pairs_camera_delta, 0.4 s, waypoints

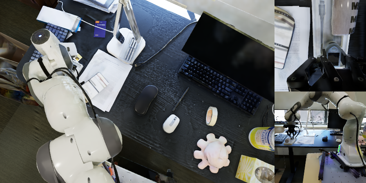R -361 -124 1051, -4 22 97, -88 -47 7, 35. Camera 1044, -1 -20 -98

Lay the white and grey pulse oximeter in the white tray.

position x=+2 y=-2 z=-4 rotation rx=+0.9 ry=+2.8 rz=-0.5 grip=-35
